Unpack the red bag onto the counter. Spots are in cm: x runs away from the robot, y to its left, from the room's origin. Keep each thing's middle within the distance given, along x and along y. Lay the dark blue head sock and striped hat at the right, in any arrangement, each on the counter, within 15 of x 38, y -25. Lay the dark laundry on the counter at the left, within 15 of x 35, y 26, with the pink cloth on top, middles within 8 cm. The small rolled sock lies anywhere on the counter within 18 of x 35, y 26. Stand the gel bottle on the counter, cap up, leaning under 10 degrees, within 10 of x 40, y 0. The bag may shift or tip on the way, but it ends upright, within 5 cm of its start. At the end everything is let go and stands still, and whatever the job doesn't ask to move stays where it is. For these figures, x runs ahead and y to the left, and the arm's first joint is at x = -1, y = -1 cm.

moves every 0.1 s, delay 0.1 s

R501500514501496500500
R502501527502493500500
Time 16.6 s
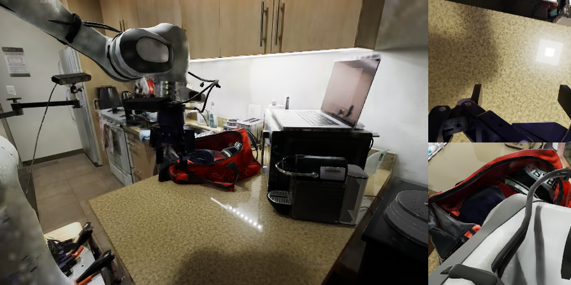C519 R469563375494597478420508559088e385458318

R504502551504486499500
R506502571505482499500
R508502589506478499500
R509502598506476500500
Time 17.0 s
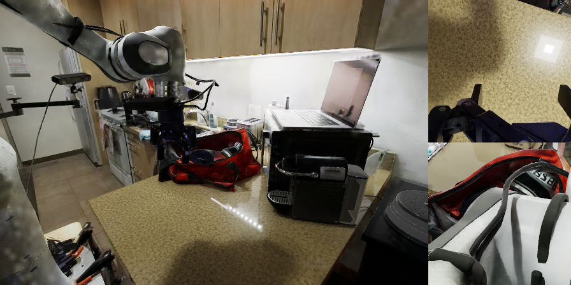C519 R469563387500598482413509548088e388457321

R511504602506475501500
R512505603506475501500
R513506603506475501500
R513507603506474501500
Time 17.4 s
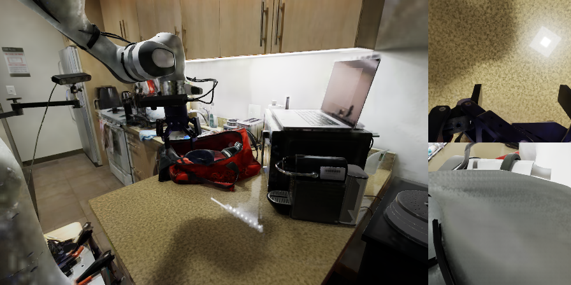C519 R470564414505599488403508525088e398456333

R512508603506474501500
R511509604506474500500
R511510604507475500500
R510511604507475500500
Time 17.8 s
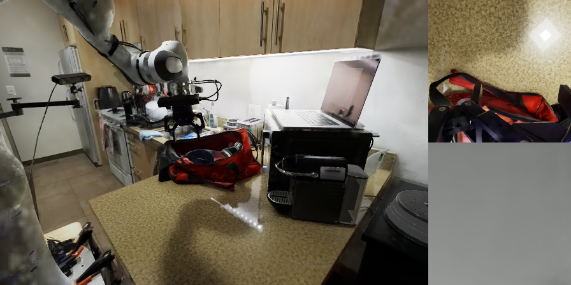C519 R472567442509600496400509499088e408460348

R511512604507475500500
R512513604507474500500
R512514604507475500500
R513515604507475499500
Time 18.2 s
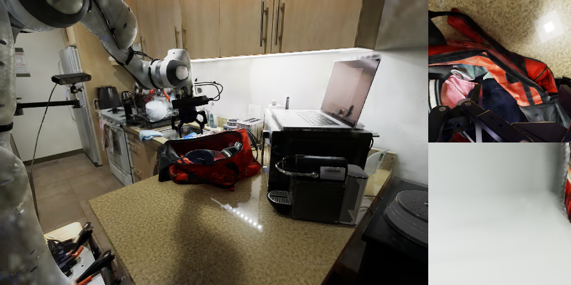C519 R473571470509599505404510474088e417467364

R512513595506478499500
R512511586505480499500
R511508566504485498500
R511504549502488498500
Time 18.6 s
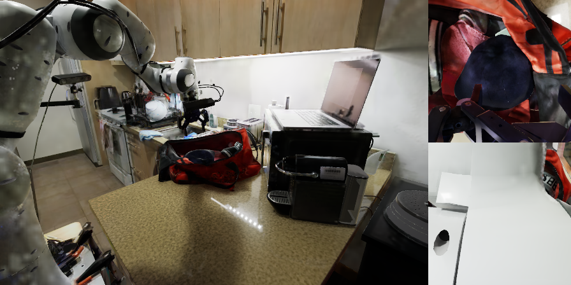C519 R475576495507599513412513454088e425480379

R508499529501493499500
R506495517500496499500
R505492509
R503492505
